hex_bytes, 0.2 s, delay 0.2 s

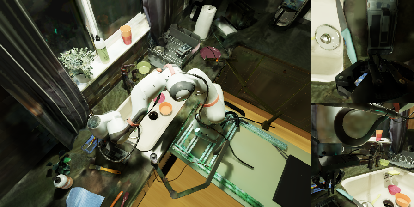R -305 1139 384, -1 100 2, -49 1 -87, 14. Camera 1182, 0 85 52, 100 0 0

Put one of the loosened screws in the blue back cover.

7F98038018038017F7D4A
